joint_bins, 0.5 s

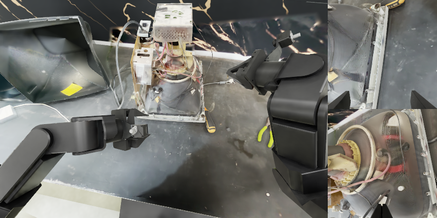R joints -19 22 19 -134 -35 -62 83, 506 -169 260, 69 39 -61, -11 -77 -62, 1. L joints 3 -37 -24 130 19 -47 -47, 378 82 165, 39 -67 -63, -88 -7 -47, 55. Torso joints 60. Base. Camera 220 27 540, 50 0 -87, 0 -100 0

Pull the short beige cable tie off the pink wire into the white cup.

150 199 111 216 87 205 108 0 128 128 128 128 128 128 128 142 128 128 128 128
